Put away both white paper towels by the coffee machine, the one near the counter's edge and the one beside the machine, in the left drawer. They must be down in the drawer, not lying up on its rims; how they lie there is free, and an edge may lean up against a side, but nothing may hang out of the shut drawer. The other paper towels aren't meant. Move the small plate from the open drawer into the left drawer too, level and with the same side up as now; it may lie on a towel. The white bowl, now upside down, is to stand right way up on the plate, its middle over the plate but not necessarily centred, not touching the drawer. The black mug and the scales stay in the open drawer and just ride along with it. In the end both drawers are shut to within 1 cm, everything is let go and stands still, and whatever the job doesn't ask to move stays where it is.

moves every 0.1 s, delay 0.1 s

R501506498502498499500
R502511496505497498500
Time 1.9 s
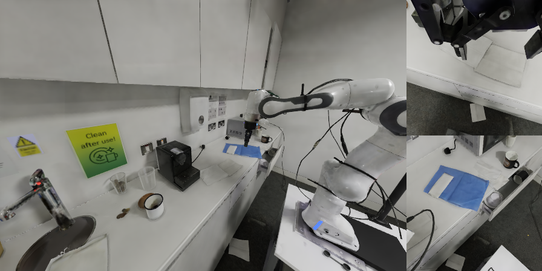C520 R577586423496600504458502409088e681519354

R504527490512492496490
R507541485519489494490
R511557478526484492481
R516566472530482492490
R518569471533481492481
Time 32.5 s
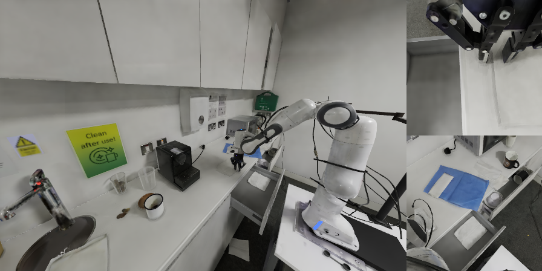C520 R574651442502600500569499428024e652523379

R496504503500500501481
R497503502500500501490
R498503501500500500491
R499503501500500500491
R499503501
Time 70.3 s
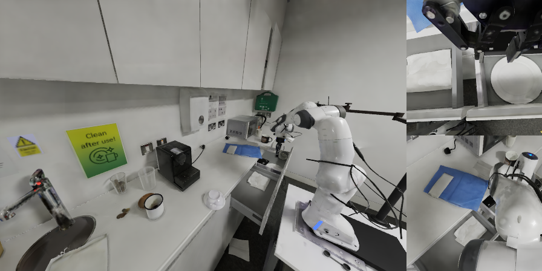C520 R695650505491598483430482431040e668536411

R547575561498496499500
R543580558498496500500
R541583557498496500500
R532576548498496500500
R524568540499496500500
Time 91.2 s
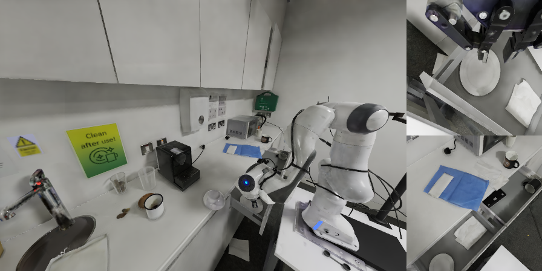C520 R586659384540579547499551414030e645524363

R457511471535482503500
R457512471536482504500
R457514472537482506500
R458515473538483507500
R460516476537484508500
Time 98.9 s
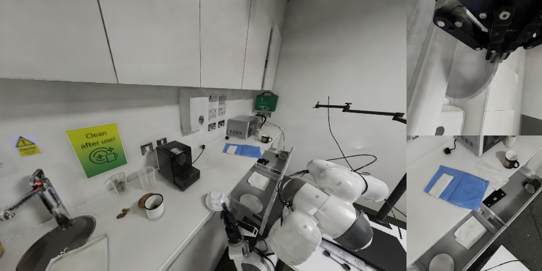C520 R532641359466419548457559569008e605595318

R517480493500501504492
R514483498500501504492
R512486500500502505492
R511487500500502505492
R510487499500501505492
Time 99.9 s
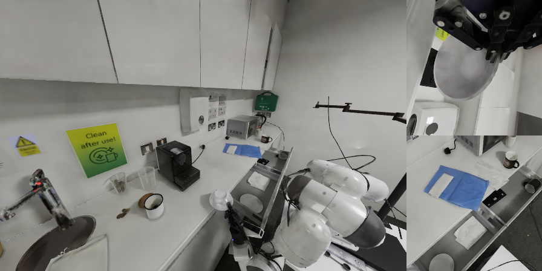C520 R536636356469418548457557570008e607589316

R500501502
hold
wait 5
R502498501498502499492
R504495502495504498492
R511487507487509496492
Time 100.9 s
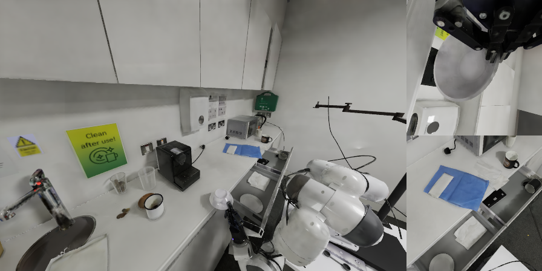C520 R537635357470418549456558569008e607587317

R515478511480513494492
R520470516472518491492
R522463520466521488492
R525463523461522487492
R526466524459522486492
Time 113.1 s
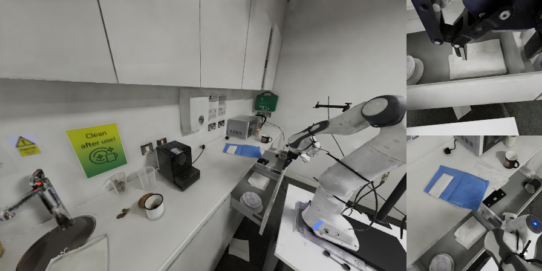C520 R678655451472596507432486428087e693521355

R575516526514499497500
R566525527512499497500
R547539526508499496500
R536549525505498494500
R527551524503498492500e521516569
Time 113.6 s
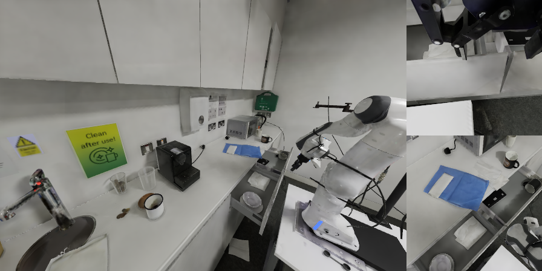C520 R699663457469593521431494428087e698522364

R522553524503498492500e537524560
R519548520503498494500e543526549
R515545516503498497500e545527541
R510536513503498499500e540524530
R506525512503499501500
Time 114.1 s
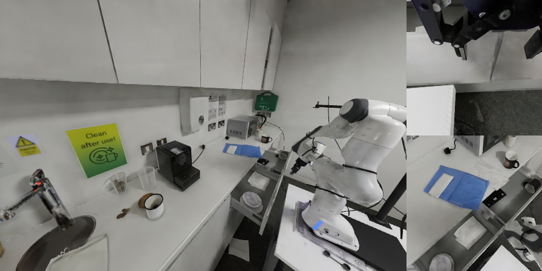C520 R704674461476595521432498427087e701525378

R506511514504500501500
R509501517505500499500
R511496517505500498500
R511495516505500498500
R511495516504500498500
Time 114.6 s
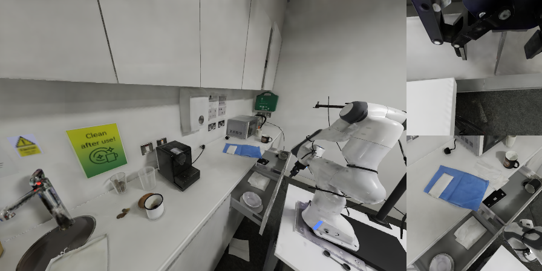C520 R703681460473594520432496427087e708529383

R508496513504499498500
R505498508503499499500
R502500504
hold
hold
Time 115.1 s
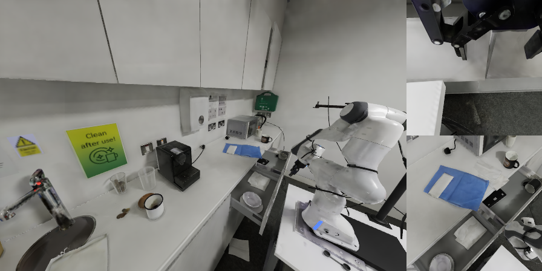C520 R705680464475594523432500427087e709529383

hold
hold
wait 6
R495499504
R490499508
R485499512
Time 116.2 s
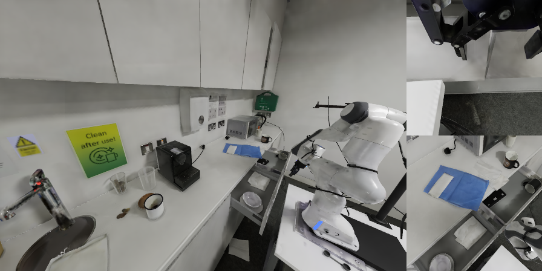C520 R705680464475594523432500426087e710530384

R482500515
R482500516
R483501516
R481501518501502502500
R479501520503502504500
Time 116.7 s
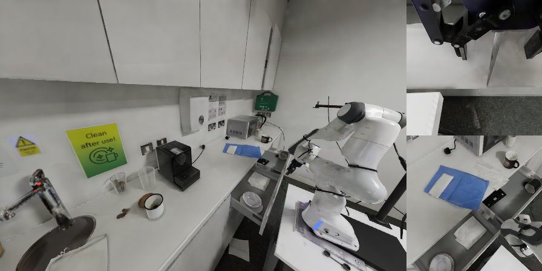C520 R700680469475594523434501425087e709530386

R476502523505502507500
R470501528507502510500
R464500533509501513500
R458499538511500515500
R454498541512499516500
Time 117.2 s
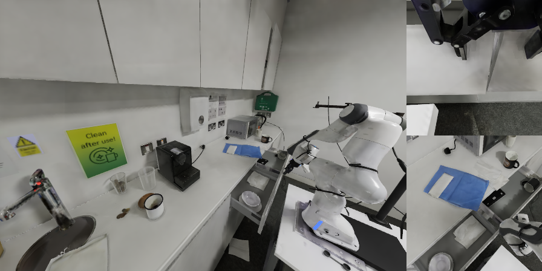C520 R697681472471591528433501426088e715534388

R451497543512499517500
R450496543512498517500
R450495543513498517500
R451495542513498516500
R453494540512498516500
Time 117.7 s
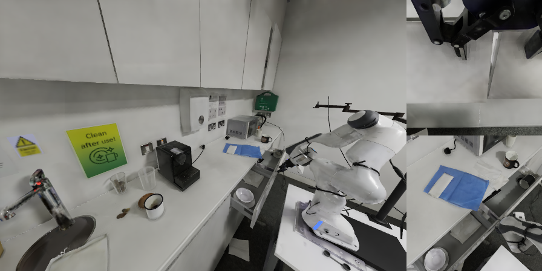C520 R687682482459583538433501426088e729546389

R454494539511498514500
R455493538509498512500
R456493537507499509500
R456493537505499507500
R455492537504498505500
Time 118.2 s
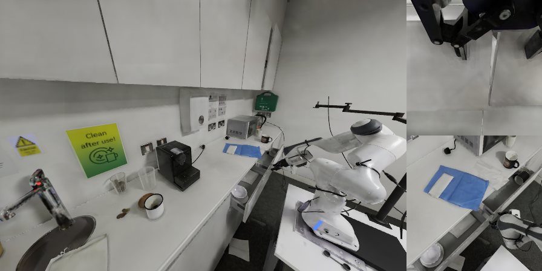C520 R677683491450574545433500425088e738559391

R455492537503498504500
R455492537502499503500
R456493536
R463493529
R466493527
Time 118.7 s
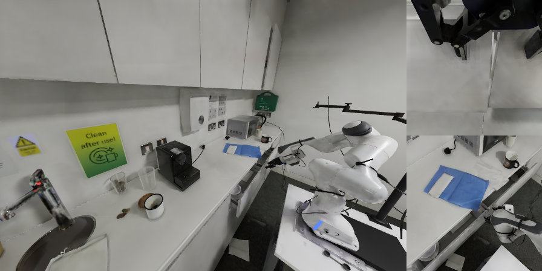C520 R667682500448572546435501424088e736564400

R469493524
R472494521
R475494519
R476494517
R477494517
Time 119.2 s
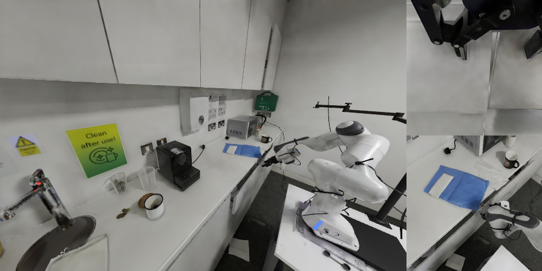C520 R662682505448572546435501424088e733565406

R478495516
R478495516
R478495516
R478495516
R480495514
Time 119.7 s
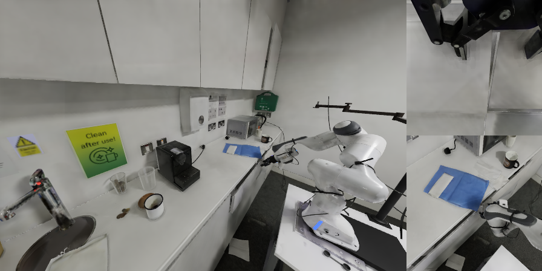C520 R660682507448572546435501424088e732565408

R481495513
R483495511
R484495510
R485495510
R485495510
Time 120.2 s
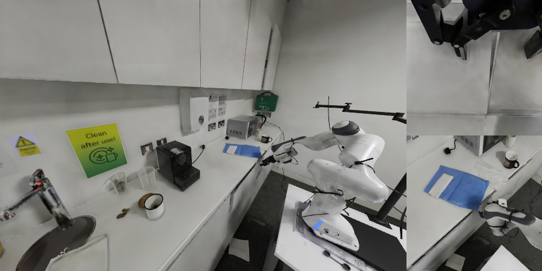C520 R658682508448572546435501424088e731566409

R485495509
R486495508
R487495507
R488495506
R490495505
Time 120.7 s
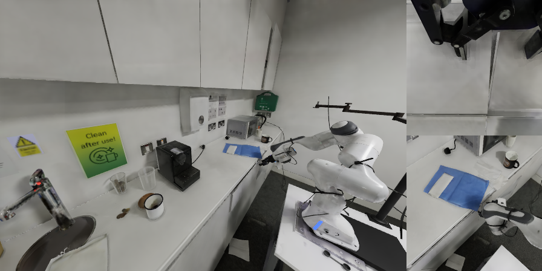C520 R657682510448572546434500425088e730566410

R492495504
R493495502
R494496501
R495496501
R495496501
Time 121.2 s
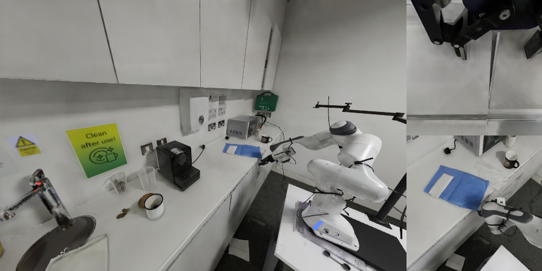C520 R656682511447571546434500425088e729566411

R495496501
R495496500
R496496500
R496496500
R496496500
R497496500
R497497499
R498498499
R498498499
R499499499
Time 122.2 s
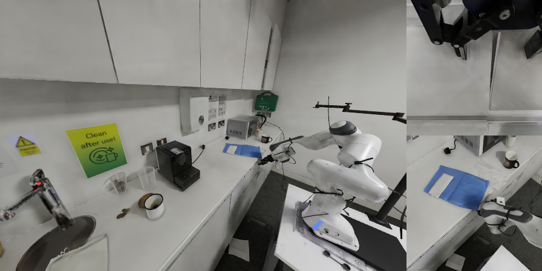C520 R655681511447571546434500425088e729566411

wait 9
R502499497
R504499495
R509498490
R515496485
R524491476
R533487469
R539481461
R542476456499499497500
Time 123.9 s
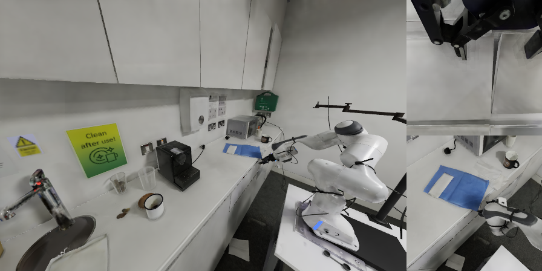C520 R657676508445569548433499425088e732564405

R539476456499498496500
R535480457498498495500
R528489464498498495500
R522497470497498495500
R516504477497499495500
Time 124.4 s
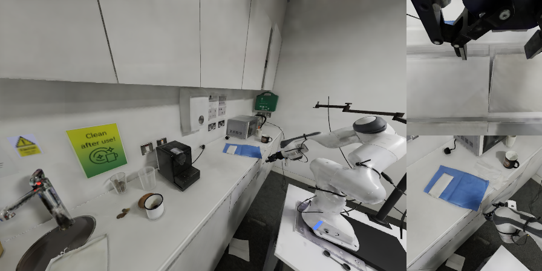C520 R666664499445568548434499425088e736555390

R513508482497499496500
R512509486497500497500
R512509487497500497500
R513509488497500498500
R513510488497500498500
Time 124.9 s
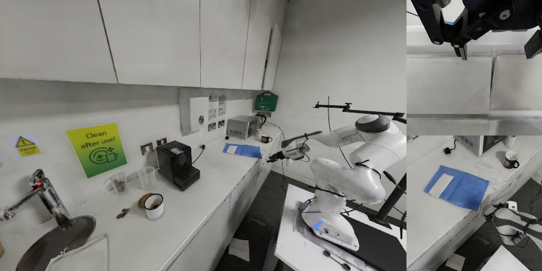C520 R666663497445569548435500424088e735552387

R512509490498501498500
R509508493
R505506496
R502503499
hold
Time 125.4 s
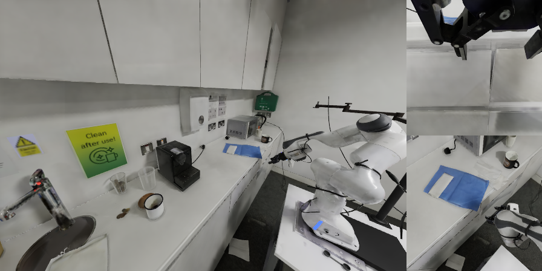C520 R669665493446571546434499425088e735551386

hold
hold
hold
hold
hold
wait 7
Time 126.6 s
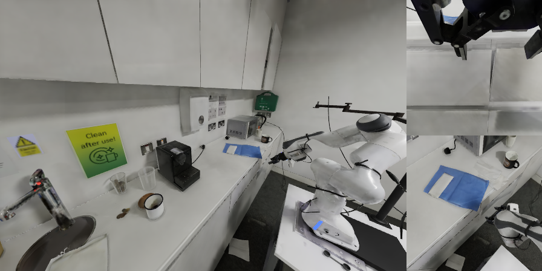C520 R670665493447571546434500424088e734550386

hold
hold
hold
hold
hold
hold
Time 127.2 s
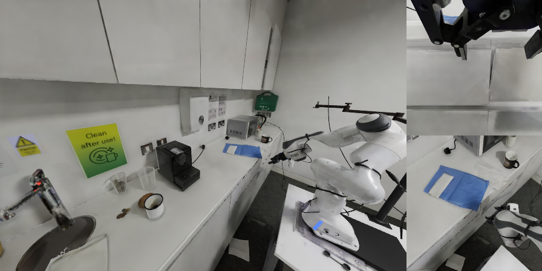C520 R670665493447571546434500425088e734551386

hold
hold
hold
hold
hold
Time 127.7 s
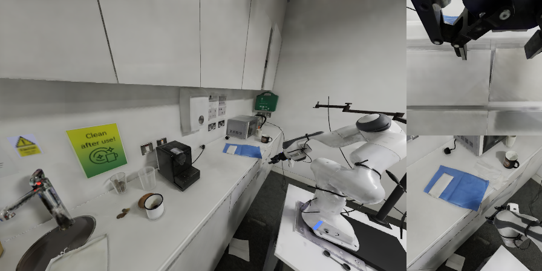C520 R670665494447571546434500425088e734551386

done
